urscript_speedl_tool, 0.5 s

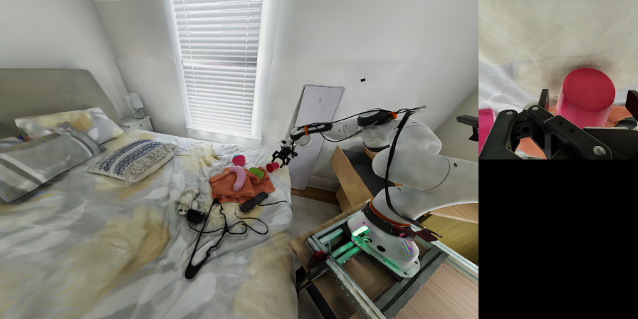R 317 664 911, -51 78 -35, 55 -1 -83, 89. Camera 693, 2 56 83, 100 -3 0

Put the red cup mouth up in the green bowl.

speedl(in_tool([-0.036, 0.000, -0.042, 0.01, 0.27, -0.01]), a=5)
rq_move(0)
